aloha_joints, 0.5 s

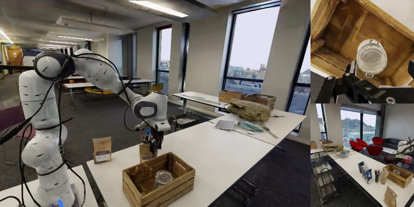R joints -21 -2 4 -134 0 131 41, 475 -153 235, -1 -1 -100, 86 52 -1, 86. Camera 14 -739 717, 58 77 -26, 80 -59 3
[-0.374, -0.038, 0.064, -2.332, 0.000, 2.290, 0.724, 0.98]

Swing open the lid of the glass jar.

[-0.411, 0.136, 0.024, -2.221, 0.009, 2.354, 0.716, 0.99]
